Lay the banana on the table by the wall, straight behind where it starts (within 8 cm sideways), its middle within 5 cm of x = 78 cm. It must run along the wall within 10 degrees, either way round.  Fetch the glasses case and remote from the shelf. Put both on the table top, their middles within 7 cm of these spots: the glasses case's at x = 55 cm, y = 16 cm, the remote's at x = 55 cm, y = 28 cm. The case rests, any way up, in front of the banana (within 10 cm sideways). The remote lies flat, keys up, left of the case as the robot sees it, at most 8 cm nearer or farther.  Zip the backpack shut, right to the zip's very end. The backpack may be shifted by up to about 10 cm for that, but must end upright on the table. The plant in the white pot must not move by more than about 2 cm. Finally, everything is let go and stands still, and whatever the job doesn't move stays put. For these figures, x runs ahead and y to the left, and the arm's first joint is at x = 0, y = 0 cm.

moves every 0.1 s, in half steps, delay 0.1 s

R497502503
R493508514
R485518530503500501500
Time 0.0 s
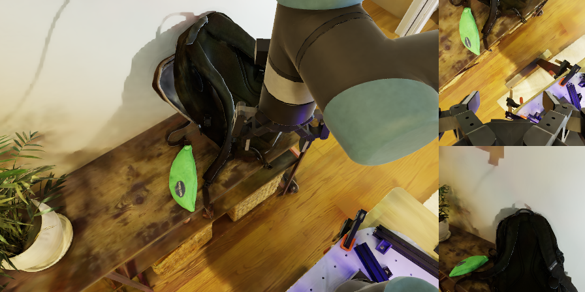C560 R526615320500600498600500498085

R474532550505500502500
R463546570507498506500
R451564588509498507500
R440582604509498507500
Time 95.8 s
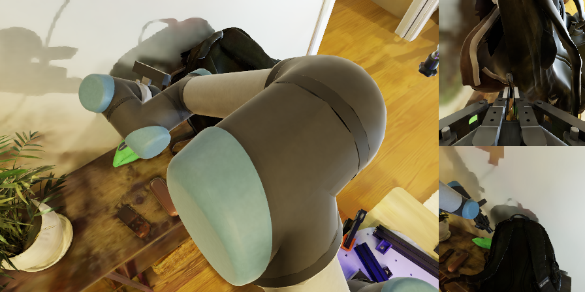C560 R472673388539578550584492447006

R495456528501520523494
R495454530502524525494
R497456529501522523494
R498454531501524523494
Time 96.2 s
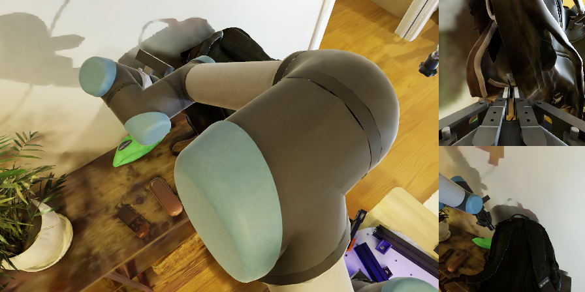C560 R471669390536581547580499440006

R499454533502526525494
R500454535502528525494
R500460530501526523494
R501460532501526523494
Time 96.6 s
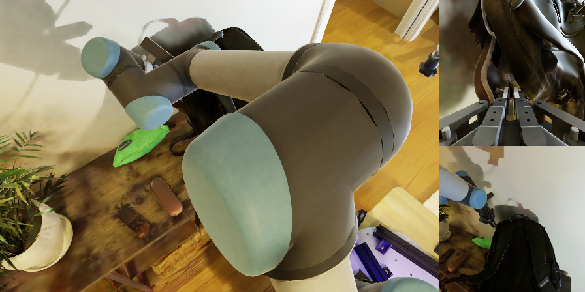C560 R471665394532584543573507432006

R503460533501528523494
R504458535499530524494
R504462531500526522494
R505462533500528522494
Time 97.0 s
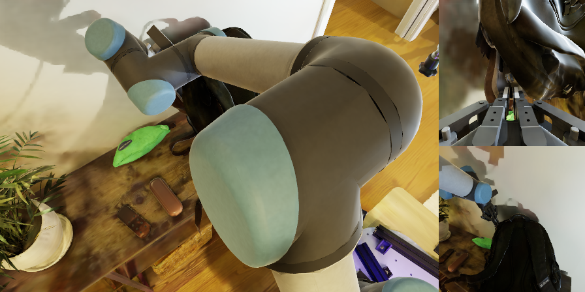C560 R471662397529587540565513425006

R505462533501532523494
R506462534501534523494
R507462536501538523494
R508460538502540525494
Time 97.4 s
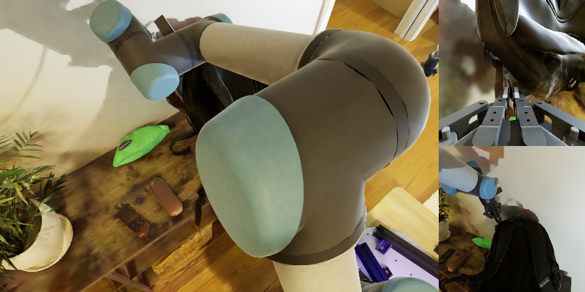C560 R471659401525590536553518417006

R508462538501538523494
R509464537499538524494
R510464539500540526494
R510466535499538524494
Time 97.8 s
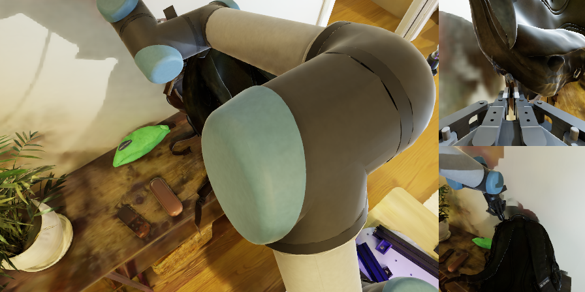C560 R472655405522592533538523410006

R511468537499540524494
R514468538498540525494
R514470538497538523494
R514470538495538524494
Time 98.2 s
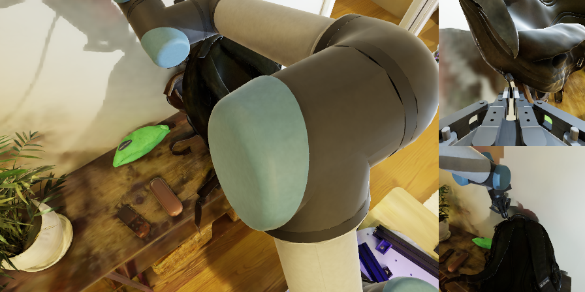C560 R474652409517594529520525405006

R515472539495538524494
R516474539494538522494
R519474540494538522494
R520476542494540522494
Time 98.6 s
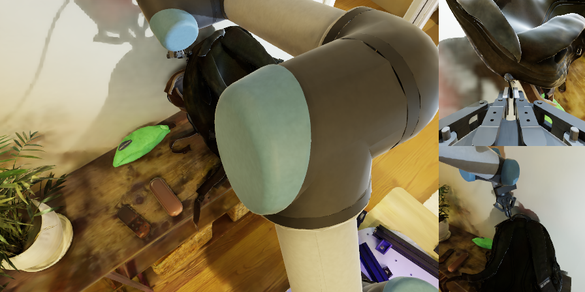C560 R475650413512596524503524403006

R522476541494538522494
R522478541492540521494
R524480542492540521494
R524482540492540521494
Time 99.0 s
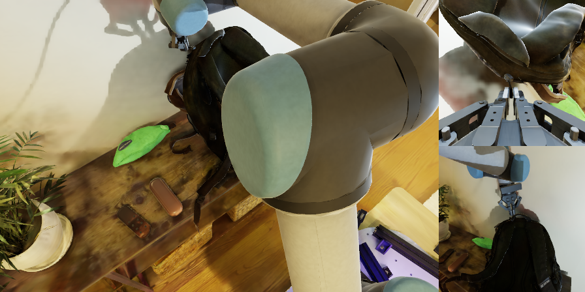C560 R478648418507598520485520403006

R526484541491540519494
R525486539490540517494
R527488538492538517494
R522492532492532512494
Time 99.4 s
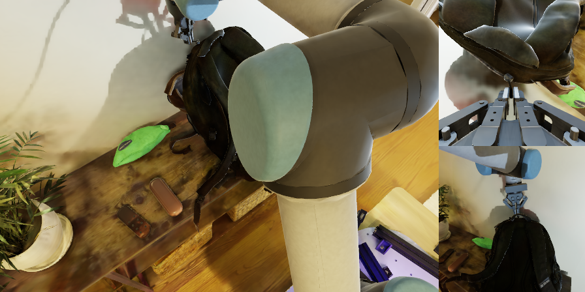C560 R481646423502599515468515406006

R521494530494528511494
R520496526493526509494
R521498524493524509494
R520498522492524508494
